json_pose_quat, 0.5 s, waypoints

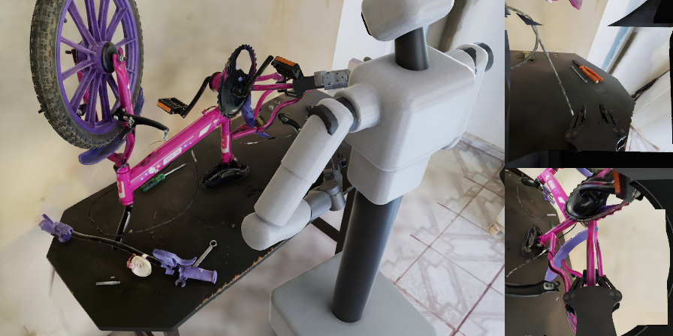R 403 78 272, 56 81 -18, 53 -18 83, 18. L 239 -41 44, 73 -65 -22, -55 -74 38, 35. Camera -570 784 1012, 63 -39 -67, -52 -85 0
{"right": {"position": [0.403, 0.078, 0.272], "rotation": [0.012, 0.425, 0.642, 0.638], "gripper": 0.018}, "left": {"position": [0.239, -0.041, 0.044], "rotation": [0.335, 0.771, -0.127, 0.527], "gripper": 0.035}}

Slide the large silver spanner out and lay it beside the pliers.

{"right": {"position": [0.400, 0.079, 0.272], "rotation": [0.009, 0.423, 0.644, 0.637], "gripper": 0.000}, "left": {"position": [0.187, 0.057, 0.082], "rotation": [0.362, 0.766, -0.045, 0.530], "gripper": 0.036}}
